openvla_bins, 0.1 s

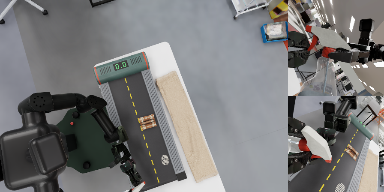R -60 536 1156, -13 -67 73, 81 35 46, 29. L -23 531 1198, 52 81 -26, -70 58 41, 0. Camera 1477, 1 -12 -99

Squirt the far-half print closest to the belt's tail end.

130 128 130 127 128 128 1 130 126 132 130 127 127 0
